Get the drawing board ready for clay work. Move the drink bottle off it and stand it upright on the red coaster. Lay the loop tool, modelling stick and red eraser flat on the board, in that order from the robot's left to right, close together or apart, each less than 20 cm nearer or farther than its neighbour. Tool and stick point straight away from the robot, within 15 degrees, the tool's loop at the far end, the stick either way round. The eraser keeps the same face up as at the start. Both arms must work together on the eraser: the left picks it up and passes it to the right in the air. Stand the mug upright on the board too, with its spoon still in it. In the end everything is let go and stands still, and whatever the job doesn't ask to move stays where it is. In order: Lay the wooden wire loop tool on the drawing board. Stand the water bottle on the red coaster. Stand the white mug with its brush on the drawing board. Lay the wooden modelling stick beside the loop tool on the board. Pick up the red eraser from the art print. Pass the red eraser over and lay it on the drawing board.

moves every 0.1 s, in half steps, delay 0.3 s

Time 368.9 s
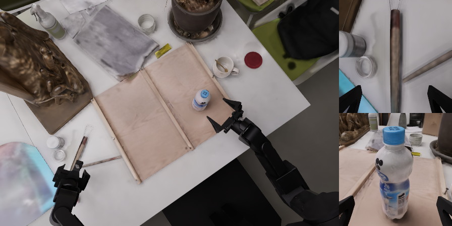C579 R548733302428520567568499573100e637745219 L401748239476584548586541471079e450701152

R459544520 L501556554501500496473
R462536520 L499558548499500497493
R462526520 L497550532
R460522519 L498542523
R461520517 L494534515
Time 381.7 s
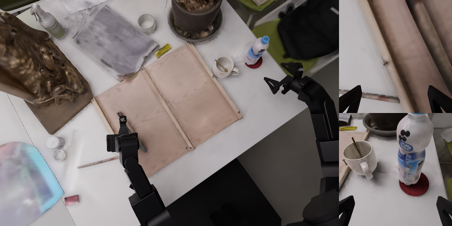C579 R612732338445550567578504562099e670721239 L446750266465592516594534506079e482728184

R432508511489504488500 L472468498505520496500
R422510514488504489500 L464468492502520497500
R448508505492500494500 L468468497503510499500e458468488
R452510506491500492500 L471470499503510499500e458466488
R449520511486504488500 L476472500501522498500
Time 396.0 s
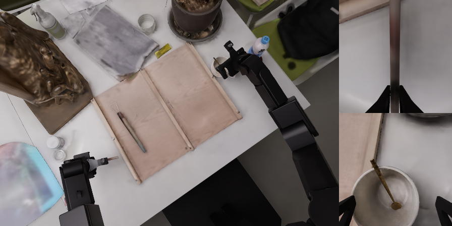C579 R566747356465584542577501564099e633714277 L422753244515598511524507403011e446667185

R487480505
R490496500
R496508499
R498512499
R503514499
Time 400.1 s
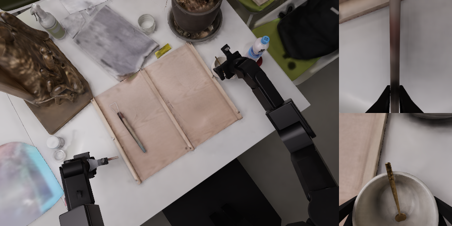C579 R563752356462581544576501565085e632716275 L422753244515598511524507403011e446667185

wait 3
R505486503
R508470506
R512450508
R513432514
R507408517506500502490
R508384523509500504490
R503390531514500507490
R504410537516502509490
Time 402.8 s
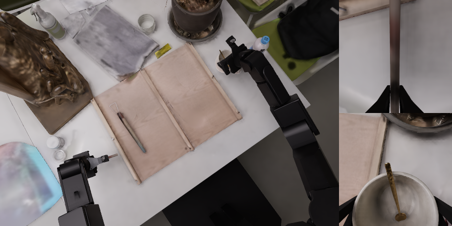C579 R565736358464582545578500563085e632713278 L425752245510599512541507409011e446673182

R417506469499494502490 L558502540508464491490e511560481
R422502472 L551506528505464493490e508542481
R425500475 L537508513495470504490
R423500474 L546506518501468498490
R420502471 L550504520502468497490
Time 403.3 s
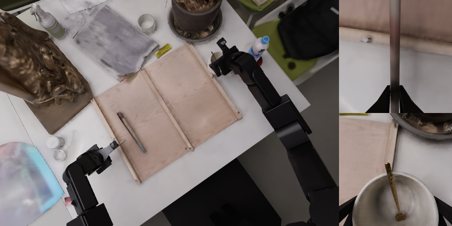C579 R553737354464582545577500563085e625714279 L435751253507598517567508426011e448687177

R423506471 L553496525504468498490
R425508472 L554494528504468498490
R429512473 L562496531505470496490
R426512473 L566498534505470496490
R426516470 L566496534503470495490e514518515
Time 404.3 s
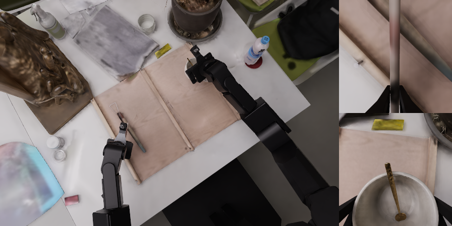C579 R527737347462581545577500564085e607716279 L453751264495598518599507488011e454701176

R469538481 L546496529502468504490e514498539
R475538483 L547492528501470506490
R478540482 L555488536503470502490
R479542481 L559494538502472504490e529498557
R482544477495496497490 L552502534502470504490e528490558
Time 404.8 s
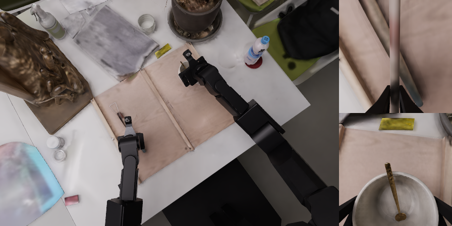C579 R522743346462581546577500564085e602716278 L464753269492599515597505522011e459704184

R483542476495496497490 L551506535501470506490
R483540476 L556510542501466503490
R482540473495496497490 L550528537499478504490
R482538473495496497490 L535536527499488504490e532494544
R482536473495496497490 L514538512498488506490e517486531
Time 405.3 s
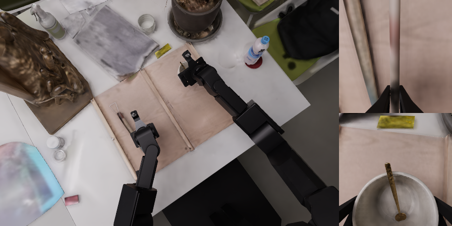C579 R522746347462580546577500563085e602716277 L478754277488598512586504551011e467705196

R484532474495498497490 L504524501493496503490
R484534474 L503512507
R482534473497496498490 L507516507
R482534473495496497490 L508524503
R485534473495496497490 L507522500e500488510
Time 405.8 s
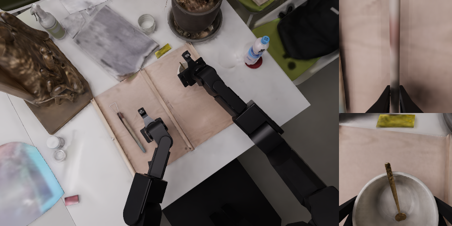C579 R522747347462580546577500563085e601716277 L483760281484598511582507557011e473706204

R485536473495496497490 L509524497e498486510
R484536474495496497490 L495516497
R484534474495496497490 L493504503
R484536474495496497490 L494508501
R482536473494496498490 L496514499
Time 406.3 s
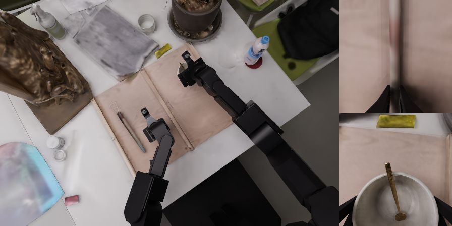C579 R522748347462580546577500563085e601716277 L484765281484598511582507556011e474705205

R483536471494496498490 L497514498e497488508
R483532471494496498490 L498510499e497486508
R483530471 L495508494
R482528473 L496506495
R483530471 L496506495
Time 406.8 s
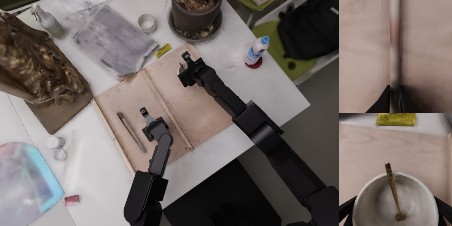C579 R521749347462580546577500564085e601717277 L484766282485598512582506557011e474704206

R486524478 L496506495
R494514488 L496506495
R500512493 L496506495
R500510493 L496506495
R500510493 L498506496
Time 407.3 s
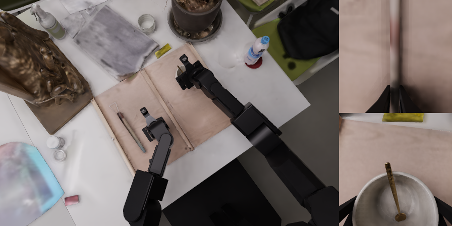C579 R519751345461581544576501565085e600718276 L484766282485598512582506557011e474703206

R499510494 L498506496
R499504497500500500516 L499502497500498500516
R501500498500500500516 L501498498500500500516
R501502498498500499514 L503498499500500500514
R503498502 L506498502
R508466498 L503470499
R514440490 L501440496
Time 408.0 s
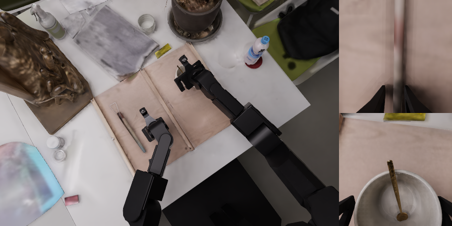C579 R519751344461581544576501565099e600718276 L483766281484598511582507558024e472702206

R520396489507500505500 L480408484506506502540
R526374487507500505500 L458388473512506504540e423424464
R534398490510494507485 L446420458515506506540e421438445
R535430492510488510485 L450454453513512506532
R539462483505484506492 L466482447510512502521
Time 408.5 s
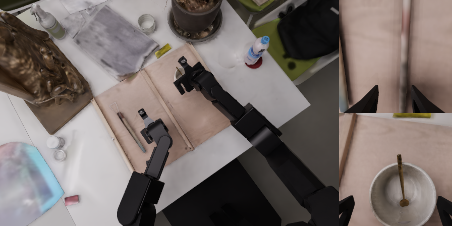C579 R519740337462584539575502567100e602718275 L480754276486598510581506558058e467698202

R533480494503492502500 L486494464507508497508
R531482497505492503500 L483498461508506498500
R525484488505484506500e550492508 L475492463513508499500e468494437
R534492482504482505500e564492506 L457494446513508499500e462492418
R538496497506490499500 L462494459509504501500
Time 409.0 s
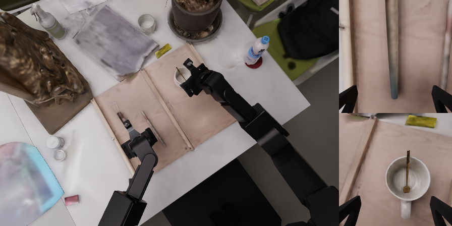C579 R521731330452580536565505576084e609719275 L468749266481596519584506554089e454691188

R527492492506488502500 L476498461508506498500
R519490479505480503500 L482494466513512499500
R531494480505480503500 L460492445512506501500
R531496494503490502500 L463494455507500500500
R529494493503490502500e546484508 L473492465510504500500
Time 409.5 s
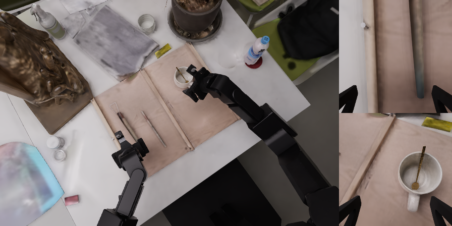C579 R523731323443577527550507586084e617719275 L459749257480594528588504548089e448690173

R524490483504484505500e548482509 L478492468514510497500
R534494482509480501500 L458496444513506499500
R527496489504488501500 L459494454506500502500
R524498487502488501500 L470492462507504500500
R521492480504482505500 L476488471514510500500e500496437
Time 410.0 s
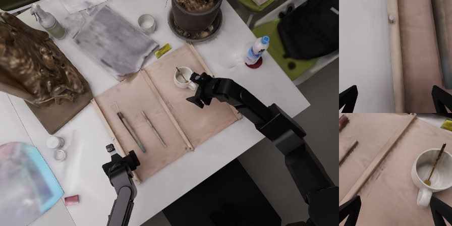C579 R526731316435574518534508594084e625718275 L445750243479591536589503546089e445688155

R530496482505480503500 L451494444513504502500e501490418
R528498491504488501500 L458496456508500503500
R526498494504490501500 L463492465509502501500
R524496480505482503500 L466490469513508502500
R528498478503480502500 L440498439509502504500
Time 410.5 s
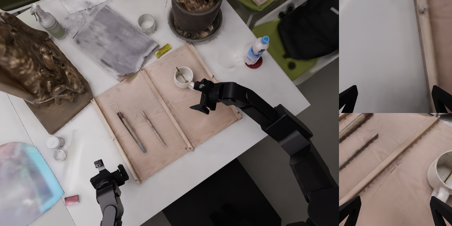C579 R528731309430571507518509598084e630718274 L437750234480587544592501540089e444685139

R526498491503490499500 L445498450505496503500
R523496492504488501500 L455496459506498502500
R522496479505480503500 L464494468512506501500
R528500478503480502500 L442498443510504502500
R526502491502490501500 L444496451505498503500
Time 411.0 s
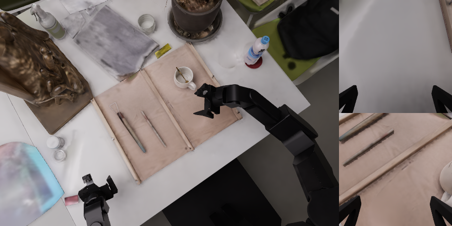C579 R529731302427568497503508600084e634717274 L429750226481583552594500535089e444679129

R523500492504490501500 L448496456505496503500
R524500483503482502500 L458492466513504502500
R528500478503480502500 L444498444510504502500
R525502495503490499500 L443496448504498505500e509490470
R523502492502490501500 L446494455507496505500e507494476
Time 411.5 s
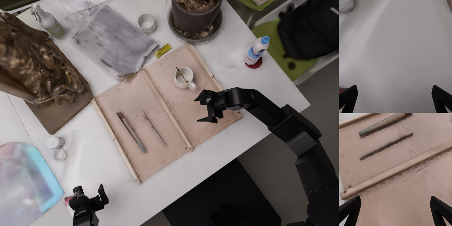C579 R531731293425564483483506598084e636716274 L419750215484578561596498528089e445675122

R523502484503484502500 L455494464512504504500
R526506479503480502500 L438500445507504507500
R525504495503490499500 L443500448502498508500
R524506500501492498500 L448502449502500508500
R525504493502486501500 L460500460507508507500
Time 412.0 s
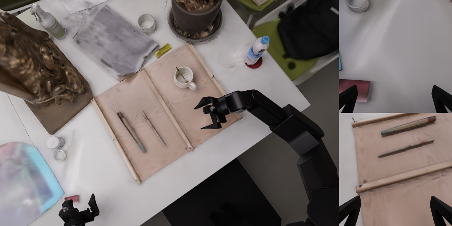C579 R533731286426561471466503594084e638715275 L407750204483572567596497527089e447673117

R522506493501488498500 L449506450502504508500
R520502499501492498500 L454506454500502507500
R518500505503494499500 L463502465500502507500
R520498506504494501500 L479502481498502506500
R519498504504492501500 L490502493497502505500
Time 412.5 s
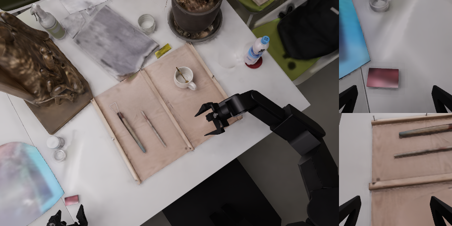C579 R534732280429559462455503589084e638714275 L399750197484567572597497524089e447671116

R518498505503492499500
R517498507503494499500 L501498503499504504500
R516498509503496499500 L501498503499504504500
R516496509504496501500 L503500502498504503500
R514496507503494499500 L502498504
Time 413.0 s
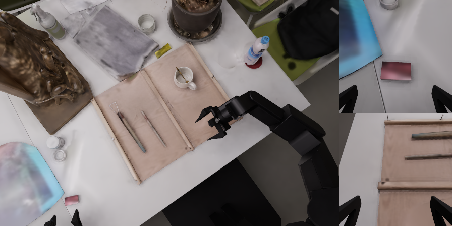C579 R536733275432558455446502584084e638714275 L396750194483567572597498525089e447671116

R513498514 L502498504
R510496521 L502496504
R507490525506504499500 L502498504
R508490523506504499500
R508490523506504499500
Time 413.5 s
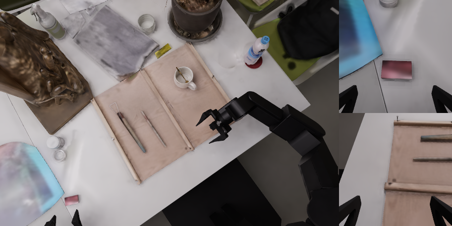C579 R537734273434557451442502581084e638714275 L396750193483568572597499524089e447671116

R508490520506504499500
R504492512
R502496504
hold
hold
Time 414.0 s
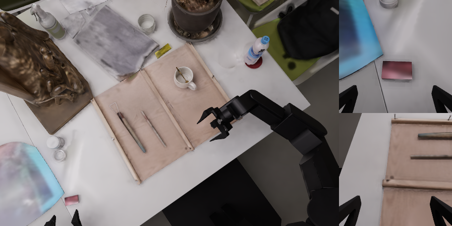C579 R538733275434558453443501582084e639713276 L396750193483568572597500524089e447672117

L501522513500502500491
L500544524500504500491
L497558532501502498495
L491554528
L482542512
L483536503
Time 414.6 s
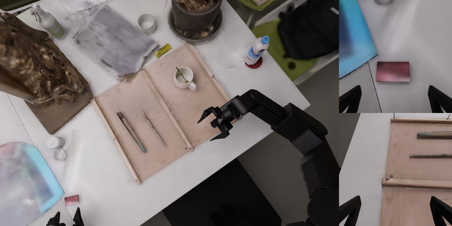C579 R538733275434558453443501582084e639713276 L398757198486567573598499520080e446676120

L487532505
L488532506
L492522504
L492510497
L492502497
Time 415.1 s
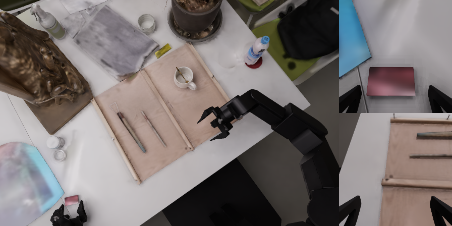C579 R538733275434559454443501582084e639713276 L396766201485567573598499521080e446683127

L492502497
L492502497
L494502498
hold
hold
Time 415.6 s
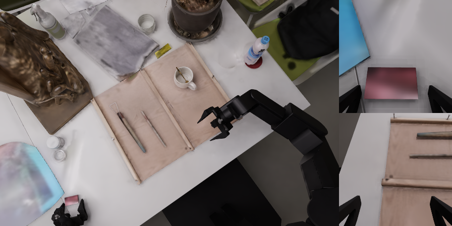C579 R538733275434559454443501582084e639713276 L396766201485567572598500521080e446685128

L500502500500500500460
L502502501500502500460
L500502500500500500460
L500500500500500500460
L503502499500500500460
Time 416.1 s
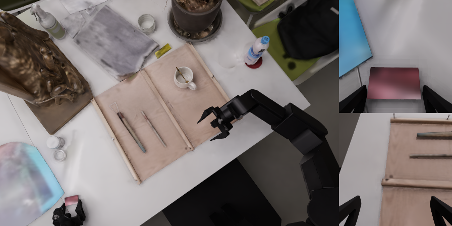C579 R538733275434559454443501582084e639713276 L395767201485567572598500521057e446685128

L503502499500500500460
L503480499
L502460501
L502426501
L497400501506498499490
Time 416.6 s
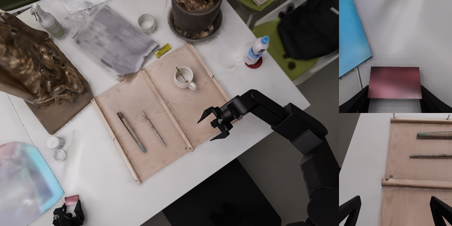C579 R538733275434559454443501582084e639713276 L395767201484568571598500521057e446683127

L494418505510500500490
L496450512512500501490
L503480514507498497490
L506486512507500497490
L504484512508500496490
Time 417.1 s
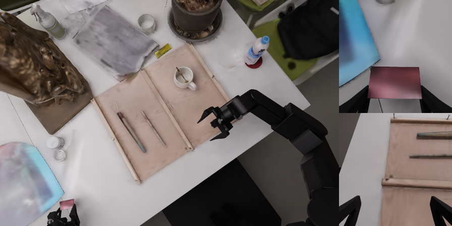C579 R538733275434559454443501582084e639713276 L395755199484570570598502520057e446677122

L503486509507498497490
L499486509506498499490
L502490504
L500496500
L497496501
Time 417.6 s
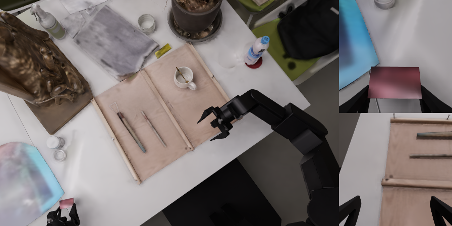C579 R538733275434559454443501582084e639713276 L395754201485569571598501520057e446677122

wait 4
L524490512500506500490
L547482523500512500490
L569474533501518498490
L574478534501518498490
L574480534500518500490
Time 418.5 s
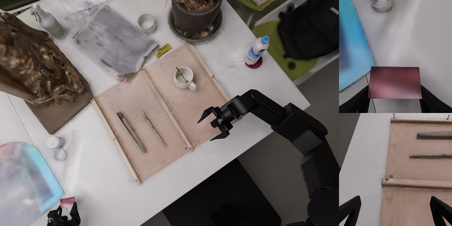C579 R538733275434559454443501582084e639713276 L399752203487568572599501517057e446676121

L551490518498514499490
L552490517500514500490
L554488520499514502490
L573482529497520501490
L551490518497514501490
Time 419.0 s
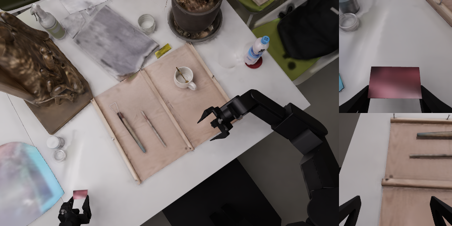C579 R538733275434559454443501582084e639713276 L413746211497567574600500505057e446673119

L547488520501514503490
L552484524499516504490
L568480532499520504490
L546484525501514503490e503510499
L549490524501516503490e502516504
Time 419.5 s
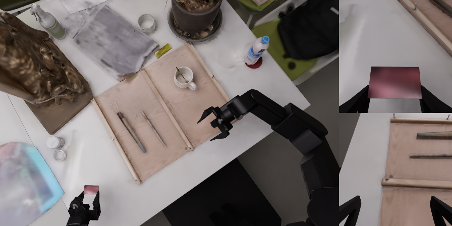C579 R538733275434559454443501582084e639713276 L427743217506568573600498493057e446673119

L559496527498518503490
L582502533498522503490
L559502527499516504490
L554502523498518506490
L557500527498518506490
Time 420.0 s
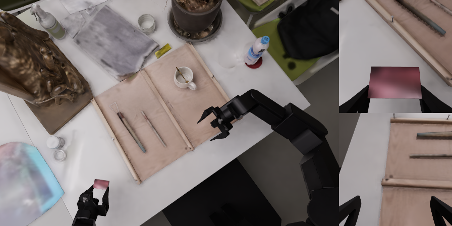C579 R538733275434559454443501582084e639713276 L438739223514567573599498484057e446674120

L573496539501522506490
L555500529501518506490
L553504525498516506490
L558506525497518508490
L579504538501524506490
